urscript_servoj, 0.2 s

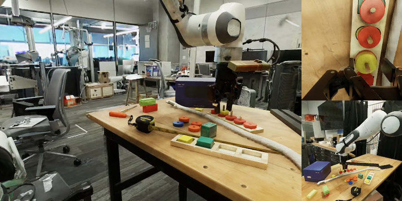R joints 11 34 -9 -92 7 127 -71, 694 46 38, 2 1 -100, -94 34 -1, 45. Camera 58 -288 220, 64 74 -21, 75 -66 -1
servoj([0.1891, 0.5970, -0.1538, -1.6075, 0.1280, 2.2126, -1.2369])
rq_move(113)

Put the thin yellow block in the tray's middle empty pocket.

servoj([0.1892, 0.5624, -0.1565, -1.5861, 0.1194, 2.1584, -1.2317])
rq_move(115)
